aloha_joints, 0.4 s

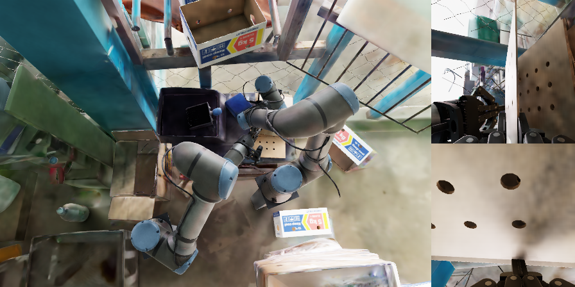R joints -82 -105 -136 -19 66 -139, 470 -484 627, 20 -36 -91, 60 78 -18, 0. L joints -142 -136 -120 58 84 81, 288 -334 705, 47 -82 -33, -33 18 -93, 14. Camera -101 50 2031, 28 -11 -95, -36 -93 0
[-2.481, -2.378, -2.099, 1.008, 1.465, 1.415, 0.16, -1.437, -1.838, -2.369, -0.337, 1.148, -2.418, 0.00]

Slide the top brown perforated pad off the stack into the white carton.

[-2.477, -2.380, -2.088, 1.001, 1.464, 1.421, 0.17, -1.437, -1.838, -2.369, -0.337, 1.148, -2.418, 0.00]
